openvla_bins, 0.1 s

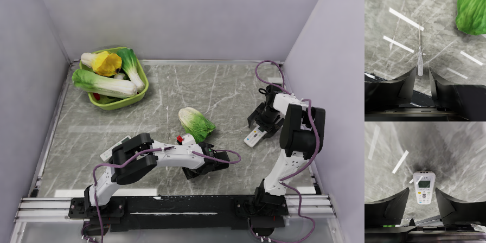R 345 39 1087, 9 40 91, 71 62 -34, 78. L 35 194 986, -26 7 96, 88 -39 27, 38. Camera 969, 3 -51 -86

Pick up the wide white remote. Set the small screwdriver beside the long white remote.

128 128 128 128 128 128 229 128 128 128 128 128 128 114
